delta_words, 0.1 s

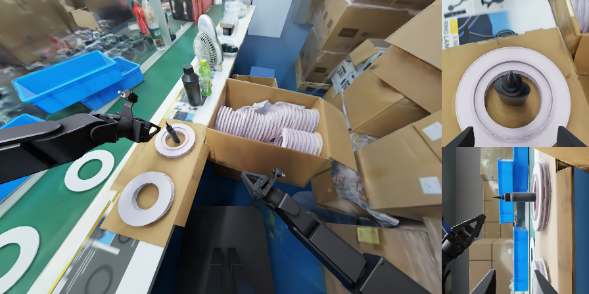R 90 454 140, -75 1 66, 0 100 -1, 25. L -252 352 289, 30 72 63, 91 -1 -42, 57. Base. Camera 543, 0 87 50, 100 0 0

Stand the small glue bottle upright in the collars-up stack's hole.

R right 0 tipaway 0 open 1 L left 2 up 4 tipaway 0 open 1 B500500500
